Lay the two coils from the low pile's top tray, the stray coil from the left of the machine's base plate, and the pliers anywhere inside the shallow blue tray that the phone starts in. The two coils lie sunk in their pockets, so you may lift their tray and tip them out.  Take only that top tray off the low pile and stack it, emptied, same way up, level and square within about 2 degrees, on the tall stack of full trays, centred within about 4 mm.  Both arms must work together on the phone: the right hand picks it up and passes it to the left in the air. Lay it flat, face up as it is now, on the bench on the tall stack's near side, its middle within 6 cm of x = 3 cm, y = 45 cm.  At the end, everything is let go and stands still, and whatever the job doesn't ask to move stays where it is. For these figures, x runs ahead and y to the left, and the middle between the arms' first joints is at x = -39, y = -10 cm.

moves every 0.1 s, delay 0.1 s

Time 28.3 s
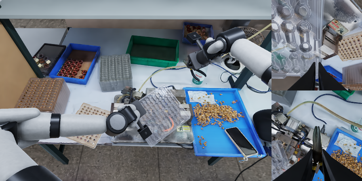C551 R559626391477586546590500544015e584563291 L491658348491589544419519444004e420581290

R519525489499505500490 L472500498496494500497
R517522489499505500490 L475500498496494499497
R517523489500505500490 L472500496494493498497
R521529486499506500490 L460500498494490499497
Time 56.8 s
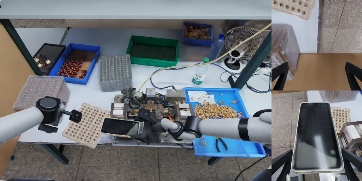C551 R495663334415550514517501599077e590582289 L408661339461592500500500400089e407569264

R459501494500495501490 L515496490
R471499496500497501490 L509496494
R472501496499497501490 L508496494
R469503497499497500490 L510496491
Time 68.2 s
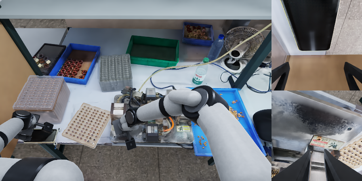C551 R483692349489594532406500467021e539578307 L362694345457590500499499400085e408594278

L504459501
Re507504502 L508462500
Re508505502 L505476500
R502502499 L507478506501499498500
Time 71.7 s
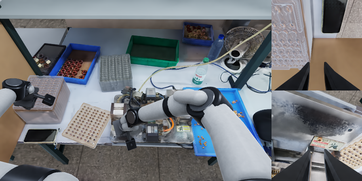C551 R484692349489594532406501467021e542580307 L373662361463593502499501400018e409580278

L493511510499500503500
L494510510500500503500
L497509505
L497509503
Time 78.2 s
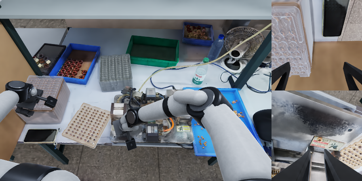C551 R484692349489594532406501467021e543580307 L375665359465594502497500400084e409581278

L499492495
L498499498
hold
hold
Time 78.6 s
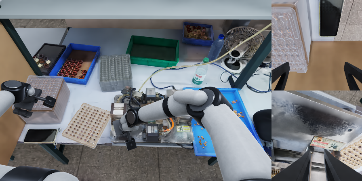C551 R484692349489594532406501467021e542580308 L376662357466594502497501400085e407577274

R499501501
R499503501
R498505501
R497507502
R498505503
R498506502
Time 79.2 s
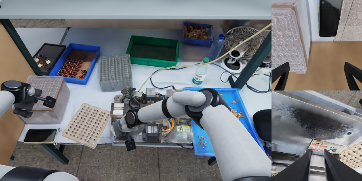C551 R483694349489594532406500467021e542582308 L376662357466594502498501400085e407577274

R498506502
R498506502
R498506501
R498507502
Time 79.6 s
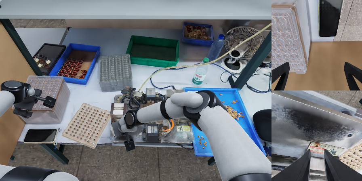C551 R482696349489594532406500467021e541584308 L376662357466594502498501400085e407577274

R499506502
R499506501
R499506501
R500506501
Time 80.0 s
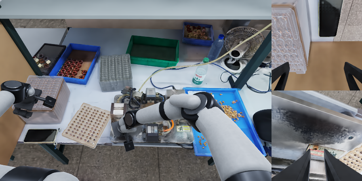C551 R481698350489594532406500467021e540586308 L376662357466594501498501400085e407577274

R501505500
R501505500
R501505501
R501504501e503506501
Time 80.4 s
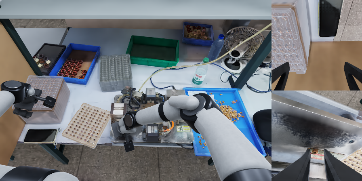C551 R481700350489594532406500467021e540588308 L376662357466594501498501400085e407577274

R501504501e504506501
R501505500
R500500500
hold
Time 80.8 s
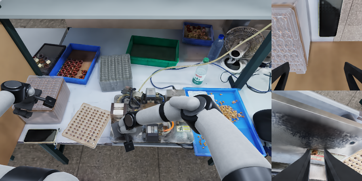C551 R481701350488594532406500466021e541589308 L376662357466594501498501400085e407577274

hold
hold
R500500501500500500487
R500500501500500500487
R501500501500500500494
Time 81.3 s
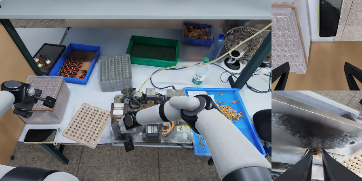C551 R481701350488594532406500466011e541589308 L376662357466594501498501400085e407577274

R501500501
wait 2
R501497500
R500493500
R502484500
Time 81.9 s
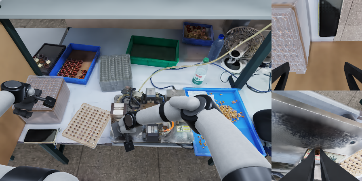C551 R481700350489594532406500466008e541588308 L376662357466594501498501400085e407577274

R503475500
R508468499
R513465500
R510477502
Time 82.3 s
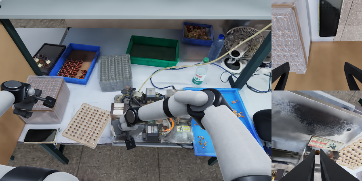C551 R483691349488594532406500466008e544581308 L376662357466594501498501400085e407577274

R504489503
R500498499
R498499497
R498500497
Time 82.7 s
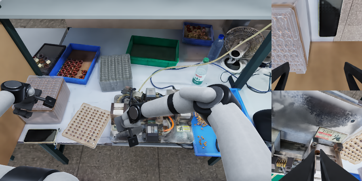C551 R486687351489594533406501466008e546577307 L376662357466594501498501400085e407577274

R498500497
hold
hold
hold
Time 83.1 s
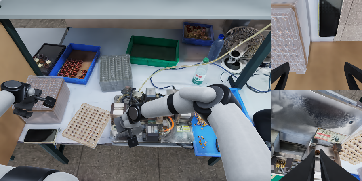C551 R485687350489594532406500466008e546576307 L376662357466594501498501400085e407577274

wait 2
R509493500
R519486500
R531481503
R536481504501502500500
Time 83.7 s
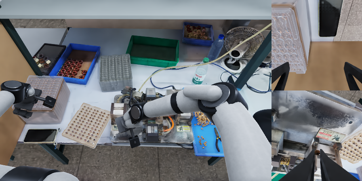C551 R488684349488594532406500466008e549573306 L376662357466594501498501400085e407577274

R538483502
R524489502
R526493502501502500500
R532497498500503500500
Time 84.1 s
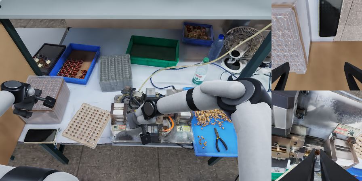C551 R500678350489594533405500468008e556566302 L376662357466594501498501400085e407577274

R541497498500505500500
R528496503501503500500
R525497501501502500500
R530499499501503500500
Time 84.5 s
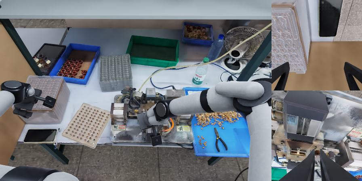C551 R512677348491594533404500473008e562563299 L376662357466594501498501400085e407577274

R541501499500505500500e527498489
R529500502501503500500e522502492
R527500500500504500500
R528501496500504500500
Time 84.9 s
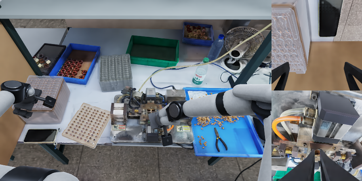C551 R524677349493594534402501479008e570562295 L376662357466594501498501400085e407577274

R538501497500505500500
R530501499500503500500e520502490
R526499501501503500500e521503489
R530500498500504500500
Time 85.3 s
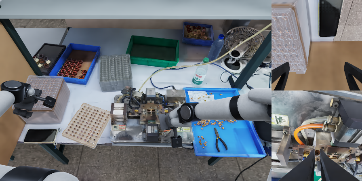C551 R535677348495594534401500484008e576561291 L376662357466594501498501400085e407577274

R540503495499505500500
R529502497
R527502498500503500500
R531502499500503500500e519505487
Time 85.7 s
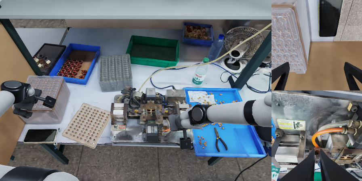C551 R546677346496594534401499489008e582562287 L376662357466594501498501400085e407577274

R542504498500505499500e523506484
R531504498500504500500
R527507498500503500500
R531509500500503500500
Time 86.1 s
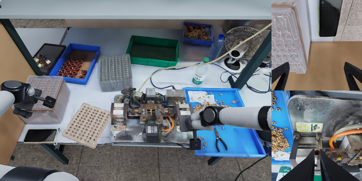C551 R557678345497594534400499494008e587563283 L376662357466594501498501400085e407577274

R541513500500504499500
R541517499500503499500e513514495
R536520500499502500500e512518497
R530519500
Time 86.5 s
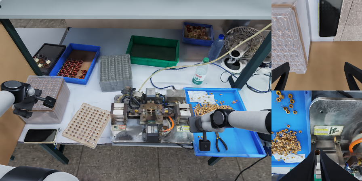C551 R570683346499594535400500498008e590567282 L376662357466594501498501400085e407577274

R527521501500502500500
R526525503
R523524503
R520525504
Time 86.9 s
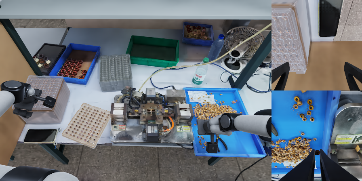C551 R582691346500594534400500501008e592573283 L376662357466594501498501400085e407577274

R519527507
R518525505
R517528501
R517530505
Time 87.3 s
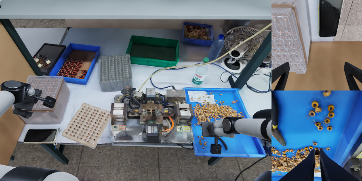C551 R589701348500594534400500501008e592582287 L376662357466594501498501400085e407577274

R511520503
R502513498
R499509500
R499507502
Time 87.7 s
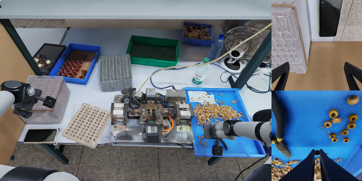C551 R593708349501594534400500502008e591588289 L376662357466594501498501400085e407577274

R501507500
R502503501
R501500502
R500500502500499500515
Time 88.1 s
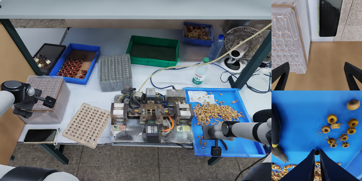C551 R593710349500594534400500501008e590590290 L376662357466594501498501400085e407577274

R501500502500499500515
R501500501500499500510
hold
hold
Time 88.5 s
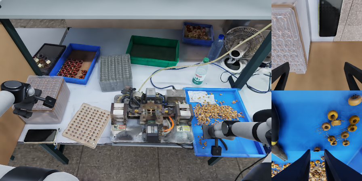C551 R593710350500594534400499500022e590590290 L376662357466594501498501400085e407577274

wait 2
R500496499
R500491499
R500480498500500500529
R502471496500501499529
R503465491501501499517
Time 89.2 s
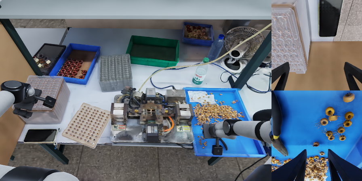C551 R593706349499594534400499500041e591586288 L376662357466594501498501400085e407577274

R503462488
R504461485
R504461487
R503475493
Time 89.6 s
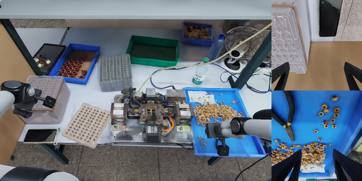C551 R593692344499594534400499499050e594575281 L376662357466594501498501400085e407577274

R502490498
R501500498
R500501497
R500501497
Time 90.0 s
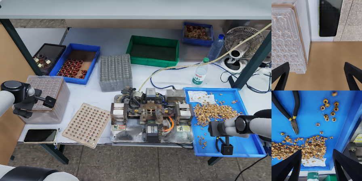C551 R594687344500593536400500500050e595570278 L376662357466594501498501400085e407577274

R499501498
hold
hold
hold
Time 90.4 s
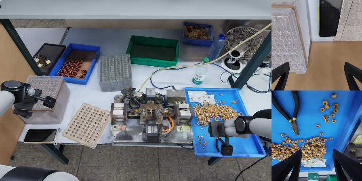C551 R594687343500594535400500500050e595570278 L376662357466594501498501400085e407577274

hold
hold
hold
hold
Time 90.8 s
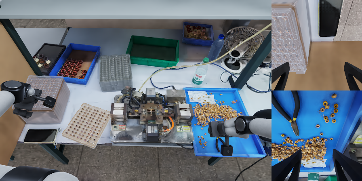C551 R594687343500594535400500500050e595570278 L376662357466594501498501400085e407577274

hold
hold
hold
hold
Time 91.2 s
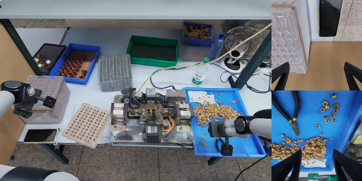C551 R594687343500594535400500500050e595570278 L376662357466594501498501400085e407577274

hold
hold
hold
hold
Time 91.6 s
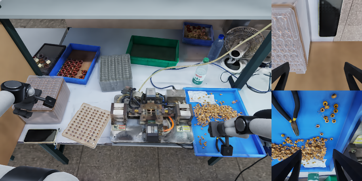C551 R594687343500594535400500500050e595570278 L376662357466594501498501400085e407577274

done
